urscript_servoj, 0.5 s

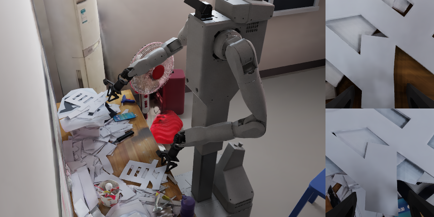R joints 10 -53 12 104 -74 -32 -35, 533 -431 254, 64 -11 -76, -18 -98 0, 64. L joints -17 17 -32 -93 39 30 -39, 343 97 13, 48 2 -88, 0 -100 -2, 64. Torso joints -94. Base. Head 0 60. Camera 899 1389 1411, -32 -76 -56, -92 39 0
servoj([0.1692, -0.9172, 0.2150, 1.8203, -1.2848, -0.5647, -0.6029]) # right
rq_move(75) # right
servoj([-0.3046, 0.3027, -0.5669, -1.6204, 0.6833, 0.5301, -0.6744]) # left
rq_move(74) # left
set_torso([-0.094])
set_base([0.000, 0.000, 0.0000])
set_head([0.0000, 1.0501])

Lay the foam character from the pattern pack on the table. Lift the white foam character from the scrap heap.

servoj([0.1661, -0.9143, 0.2190, 1.8141, -1.2786, -0.5595, -0.6008]) # right
rq_move(71) # right
servoj([-0.3096, 0.3005, -0.5619, -1.6244, 0.6831, 0.5363, -0.6753]) # left
rq_move(72) # left
